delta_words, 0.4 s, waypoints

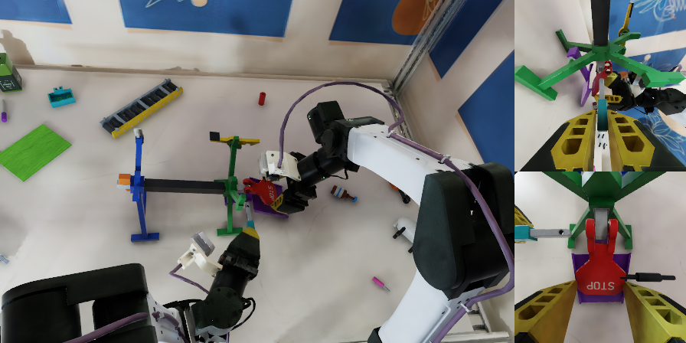R 113 635 356, -58 81 -5, -11 -2 99, 59. L 60 617 250, 33 7 94, 17 -99 1, 12. Camera 699, 10 84 54, 99 -12 0

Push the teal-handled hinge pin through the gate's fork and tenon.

R left 3 down 11 tipright 1 close 11 L right 0 close 12
